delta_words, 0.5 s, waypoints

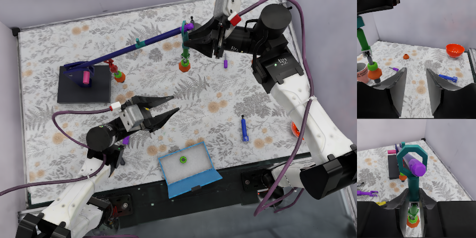R 24 538 305, -98 5 20, 19 -6 98, 14. L -20 611 155, 88 -22 43, 44 1 -90, 31. Camera 883, 0 98 18, 100 0 0

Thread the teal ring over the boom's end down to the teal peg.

R left 10 down 35 away 2 tipnear 4 tipright 2 close 14 L right 1 tipaway 0
